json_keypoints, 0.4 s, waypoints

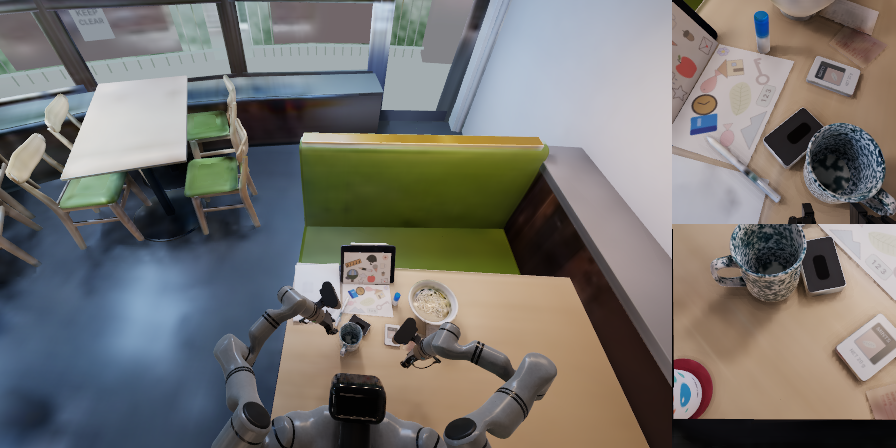R 295 -209 115, 11 14 -98, 76 -64 0, 33. L 393 66 136, 14 -39 -91, -94 -34 0, 35. Camera -73 56 1288, 65 2 -76, 6 -100 2
{"right": {"points": [281.4, -225.5, 233.3, 274.5, -192.0, 115.2, 315.4, -226.4, 115.1]}, "left": {"points": [375.4, 113.6, 244.6, 366.6, 56.9, 135.6, 418.5, 75.9, 135.6]}}

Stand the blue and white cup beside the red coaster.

{"right": {"points": [281.2, -225.3, 233.3, 274.2, -191.7, 115.2, 315.5, -226.5, 115.2]}, "left": {"points": [398.7, 69.9, 214.5, 389.9, 12.8, 105.7, 442.1, 31.5, 105.8]}}
